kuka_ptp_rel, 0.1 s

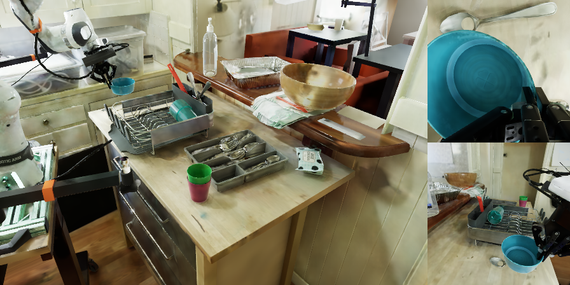R joints 33 -3 14 -140 -19 147 -33, 372 365 153, 26 1 -96, -96 -9 -26, 3. Camera 314 -1074 684, 32 79 -52, 93 -37 1

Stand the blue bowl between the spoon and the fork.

PTP_REL {A1 -0.08, A2 1.83, A3 -0.27, A4 -0.28, A5 -2.36, A6 1.88, A7 2.00}
GRIP(0.5)
